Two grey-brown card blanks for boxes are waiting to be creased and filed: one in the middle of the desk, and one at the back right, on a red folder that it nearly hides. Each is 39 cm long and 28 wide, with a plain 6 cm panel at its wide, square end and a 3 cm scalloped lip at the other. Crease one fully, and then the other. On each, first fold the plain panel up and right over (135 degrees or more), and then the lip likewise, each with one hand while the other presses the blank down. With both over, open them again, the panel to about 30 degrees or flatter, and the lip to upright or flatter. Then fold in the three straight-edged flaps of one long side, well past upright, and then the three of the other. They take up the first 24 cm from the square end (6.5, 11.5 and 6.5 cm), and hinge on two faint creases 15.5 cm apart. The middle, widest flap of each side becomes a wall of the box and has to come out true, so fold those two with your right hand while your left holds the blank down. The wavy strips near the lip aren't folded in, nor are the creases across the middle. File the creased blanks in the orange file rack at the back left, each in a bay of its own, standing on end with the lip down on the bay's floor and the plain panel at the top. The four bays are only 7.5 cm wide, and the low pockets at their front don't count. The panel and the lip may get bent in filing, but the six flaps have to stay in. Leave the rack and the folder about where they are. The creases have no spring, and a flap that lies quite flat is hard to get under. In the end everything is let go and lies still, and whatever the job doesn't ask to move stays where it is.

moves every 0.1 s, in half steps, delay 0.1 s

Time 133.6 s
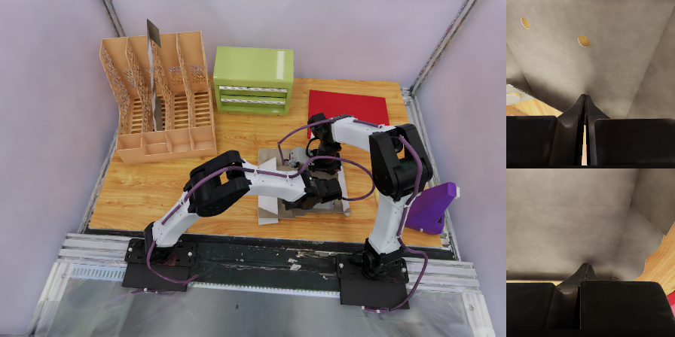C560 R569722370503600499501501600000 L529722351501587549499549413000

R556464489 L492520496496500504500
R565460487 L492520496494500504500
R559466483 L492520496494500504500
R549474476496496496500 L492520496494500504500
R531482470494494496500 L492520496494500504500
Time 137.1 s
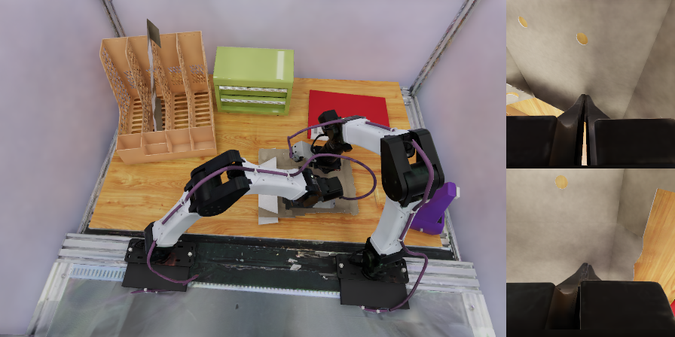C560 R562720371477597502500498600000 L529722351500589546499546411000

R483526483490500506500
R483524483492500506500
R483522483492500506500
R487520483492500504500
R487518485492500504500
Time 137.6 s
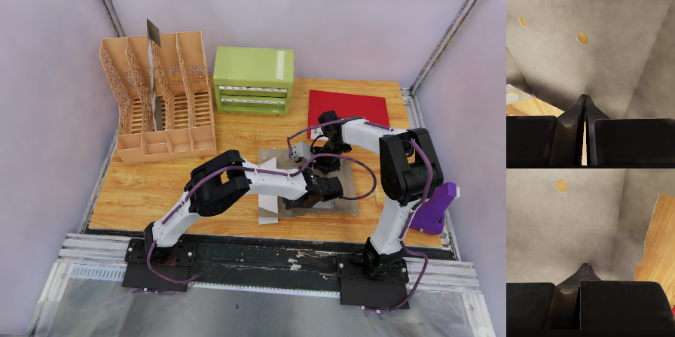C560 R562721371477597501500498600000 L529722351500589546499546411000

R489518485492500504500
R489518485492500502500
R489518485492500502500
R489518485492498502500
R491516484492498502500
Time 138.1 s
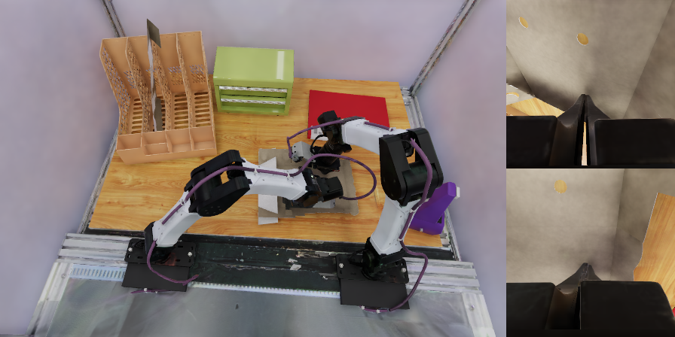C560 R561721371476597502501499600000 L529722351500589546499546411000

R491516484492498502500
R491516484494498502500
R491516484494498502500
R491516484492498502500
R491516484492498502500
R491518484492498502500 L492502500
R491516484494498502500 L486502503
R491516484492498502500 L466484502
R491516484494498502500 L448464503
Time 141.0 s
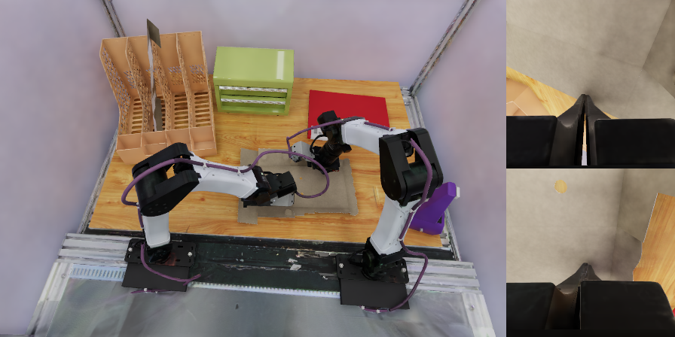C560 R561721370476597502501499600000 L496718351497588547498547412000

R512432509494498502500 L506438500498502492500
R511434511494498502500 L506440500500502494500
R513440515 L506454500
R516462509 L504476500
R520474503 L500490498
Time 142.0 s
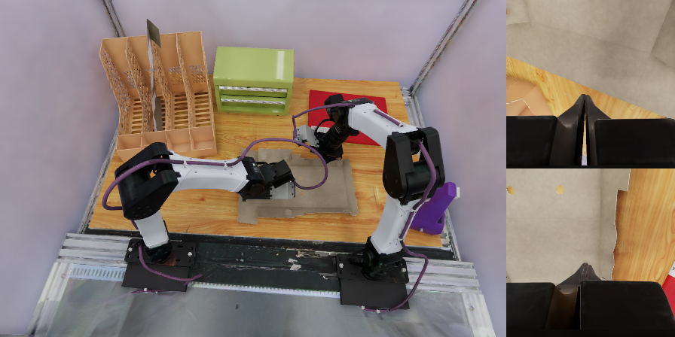C560 R559707374466594498504503600000 L498710352507589544501544410000

R445470531487510529500 L532506502490514464500
R438480539487512531500 L536504504490516462500
R430480541490514533500 L542502506490518458500
R434476543491514530500 L540502506492516460500
R428476548492516532500 L542500506492516458500
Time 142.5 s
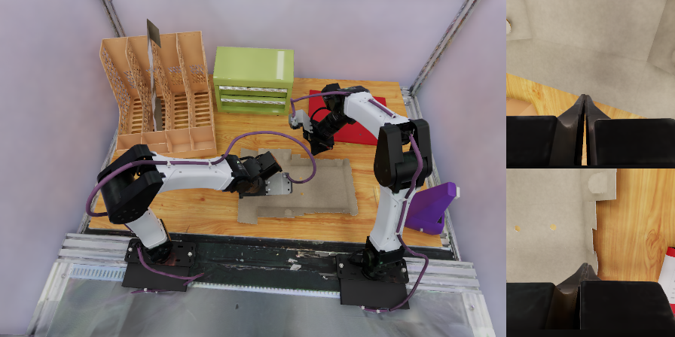C560 R549705381450586494509512599000 L500711353525589538503538408000

R423474554494516534500 L548498506492518456500
R424474552496514532500 L546498504492518460500
R422490552496514536500 L546496506492518456500
R422504552496514538500 L550494506492520452500
R434508547498512534500 L544492504494518456500
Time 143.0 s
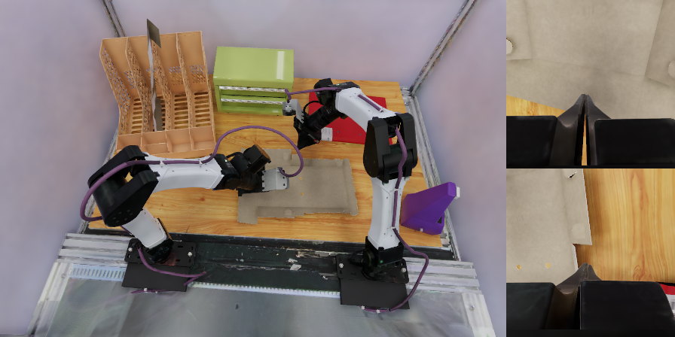C560 R537707388435575492515523596000 L503713354544585530505532405000

R452524542498514538500 L548490506494520452500
R468530536500516542500 L554488503493522448500
R479520527502512536500 L548486504494518456500
R489524521501512530500 L548488504494520454500
R497518528503512526500 L552492503494522450500
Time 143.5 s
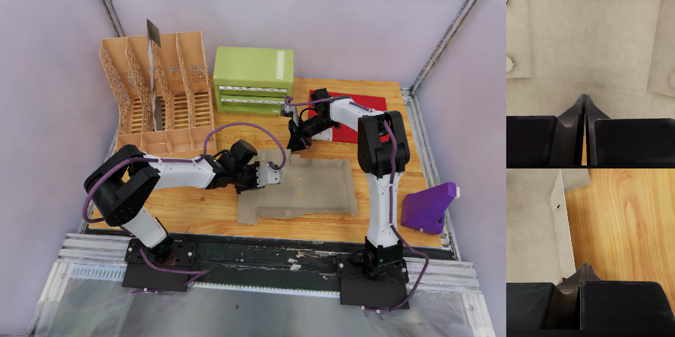C560 R530716391421561493517532593000 L507714356562575523506525403000

R499506524505508520500 L546508500492522454500
R499498522505506514500 L540518498492520460500
R499490520506504510500 L538518494497518470500
R501486516506502506500 L534512494501514476500
R503488512504502504500 L526506495501510482500
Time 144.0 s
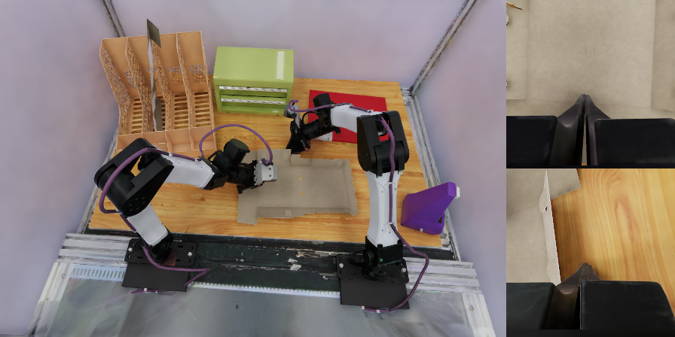C560 R529719393416555496517534592000 L511718357576564515503519402000

R504490510 L520506495501508486500
R504490510 L516510495501506488500
R504490510 L514516493500506490500
R502492508 L512520491500506492500
R500492504 L510520492498506492500
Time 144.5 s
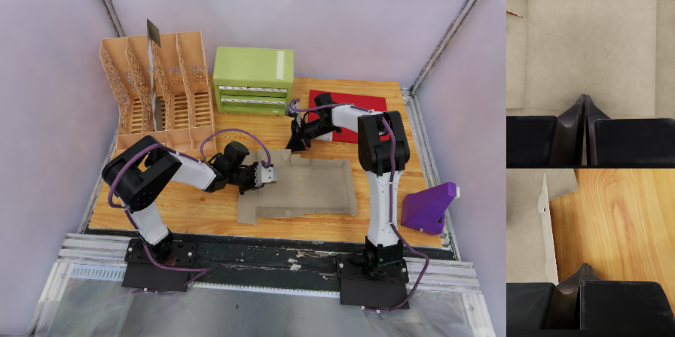C560 R529718393416553497518533593000 L512719358578560515503521402000

R498492504 L508522490498506494500
R498492502 L503522488496504496500
R498494502 L499522486494504498500
R498494502 L497522482494504500500
R498494502 L495522482492504500500
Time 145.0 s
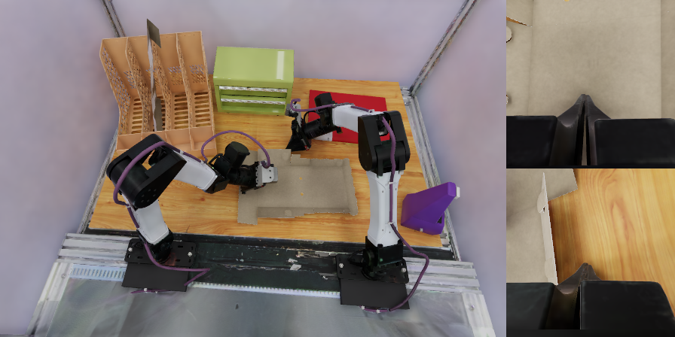C560 R530718394416553497518533593000 L514719359580557516503523403000

R498494502 L495522482492504500500
R498494502 L495522482492504500500
R498494502 L495522482492504502500
R498494502 L493522482492502504500
R498494502 L491520484492502506500
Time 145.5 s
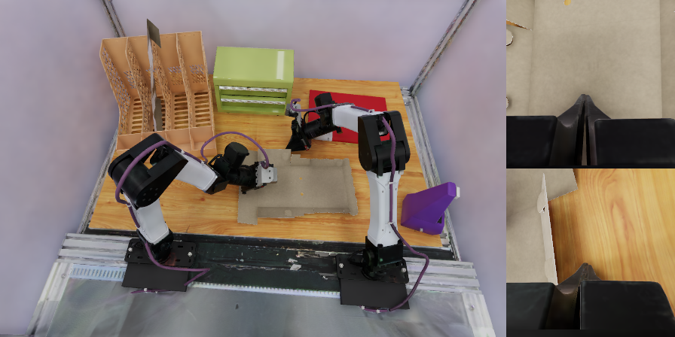C560 R530718394416553497518533593000 L515719359582555515502523403000

R498494502 L489520485492500506500
R498494502 L489520487492500506500
R498494502 L489520485492500506500
R498494502 L489520487492500506500
R498494502 L487520487492500508500
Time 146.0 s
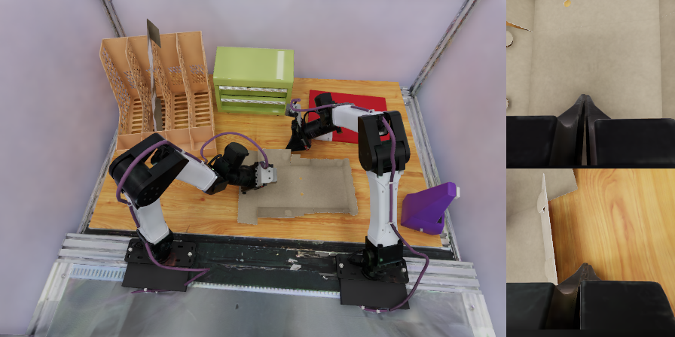C560 R530718394415553497518533592000 L515719359582555515502524403000

R500494502 L487520489492500508500
R500494504 L487520489492500508500
R500496498 L487520489492500508500
R500498494 L487520487492500508500
R501502488 L487520487492500508500
R503508482 L487520487492500508500
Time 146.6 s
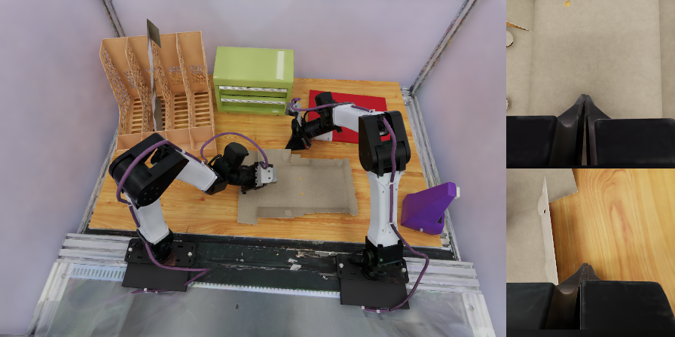C560 R529717394415553498518532593000 L515719359583554515502524403000

R504510466 L487520489490498508500
R504510454 L487520489490498508500
R503488448 L487520489492500508500
R502464450 L487520487492500508500
R500474456 L487520487492500508500
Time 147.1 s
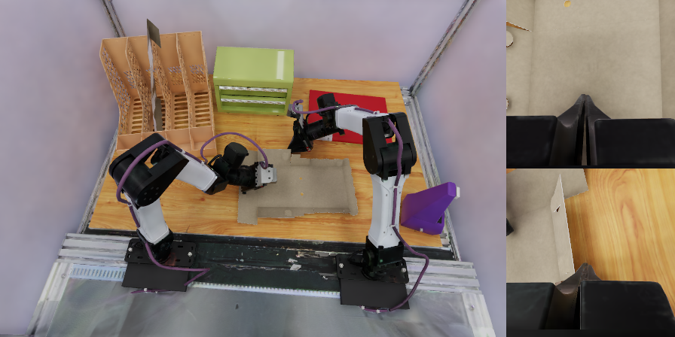C560 R530714390415553499518531593000 L515719359583554515502524403000

R498496456 L487520487492500508500
R501522430490500496500 L487520489492500508500
R502538408486500497500 L487520489492500508500
R501542402488500497500 L487520487492500508500
R498540418494500496500 L487520487492498508500
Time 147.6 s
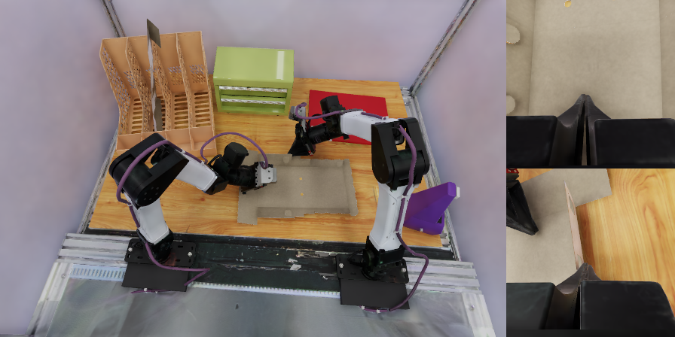C560 R530708382414551500518530594000 L515719359583554515502524403000

R501558434492500494500 L489518489492498508500
R504566450492500494500 L490516491492498506500
R504556468494502494500 L488516491492498506500
R507544482498502492500 L490516491494498506500
R508536492500502492500 L496488496494498506500
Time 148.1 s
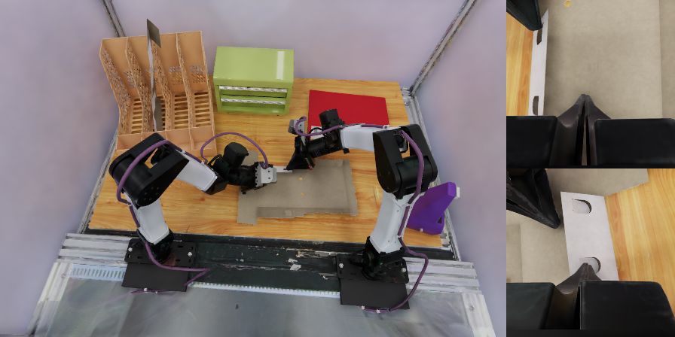C560 R529712371413550497516533593000 L515719359583554515502524403000

R510532496500502492500 L502460502492498506500
R510532496500502492500 L508434510492498506500
R528508493500502492500 L508436510496498504500
R544482490498502492500 L515440515
R549464488496500494500 L521440523510498492500
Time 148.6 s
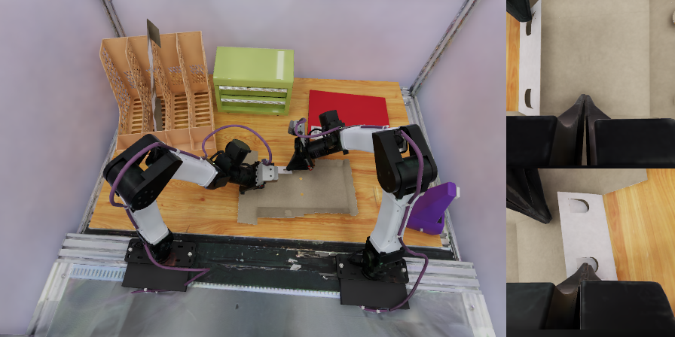C560 R529713371414551498517531593000 L512719356578562509500515401000

R556462465510494492500 L528438531513498487500
R555470445522486491500 L528438531515498487500
R539486444520484493500 L530436531515498485500
R537512436518482491500 L504434546517498485500
R537534442518482491500 L475438557515498487500
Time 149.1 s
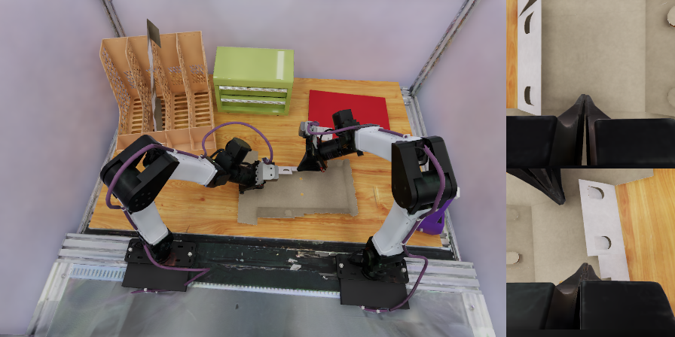C560 R537705366415553500513520597000 L513717356577563509500514401000

R541546436517484489500 L449454555510500492500
R536550448523482489500 L447478561494496504500
R525552469530480491500 L463492562483494513500
R515552489524486493500 L477496567473490519500
R512552497514490495500 L473514565463486524500
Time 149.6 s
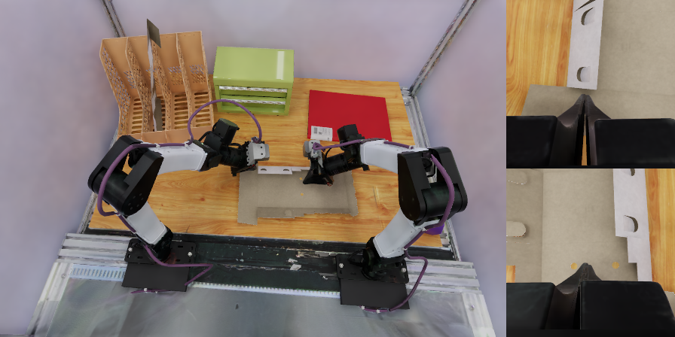C560 R542711356417556499503507600000 L506707370577562516508516402000

R508554500506496496500 L461532558455482528500
R508566498 L457536554453480530500
R508560492496500496500 L454536552453478530500
R508546492494500496500 L453532554454476532500
R508528494 L451536554452474532500
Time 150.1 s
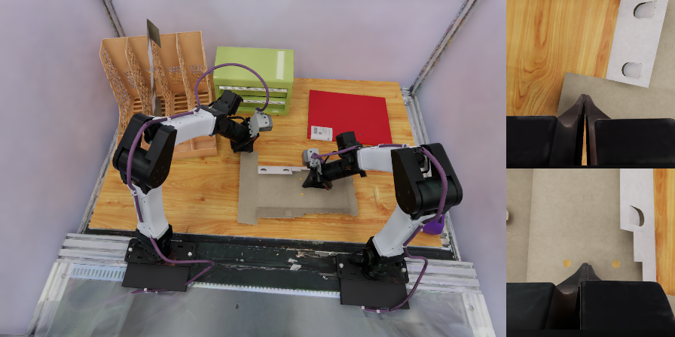C560 R542718357418557500500500600000 L503707387567574511518498402000

R508522494 L450538550454476532500
R508524490494500496500 L455538526461480528500
R507524488492500496500 L458548508463482526500
R507522488492500496500 L464550498467484524500
R508516490494500496500 L472548507471486519500
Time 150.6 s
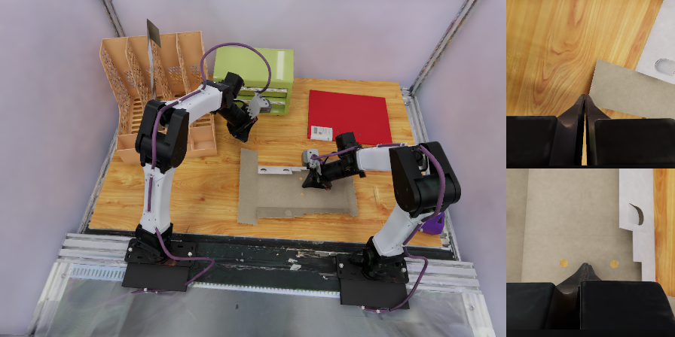C560 R542719357418557501500499600000 L498710397555583503531482407000

R508516490494500496500 L472548509475486517500
R506516490494500496500 L474542505479488515500
R506516490494500494500 L478538501483490513500
R506516490494500494500 L482536499485492511500
R506516490494500494500 L484538499487492511500
